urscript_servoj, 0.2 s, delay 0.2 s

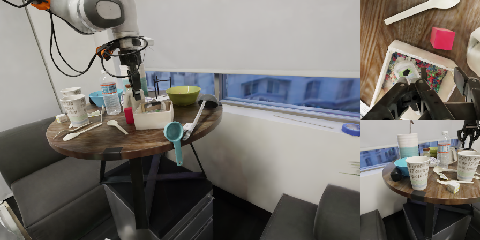R joints 0 -6 -8 -121 -1 115 26, 518 -69 106, 0 1 -100, 54 84 1, 42. Camera 82 -606 271, 73 57 -38, 59 -81 -7
servoj([0.0038, -0.1043, -0.1325, -2.1040, -0.0171, 2.0065, 0.4600])
rq_move(133)

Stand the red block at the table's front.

servoj([0.0187, -0.1746, -0.0889, -2.2464, -0.0324, 2.0761, 0.6624])
rq_move(134)
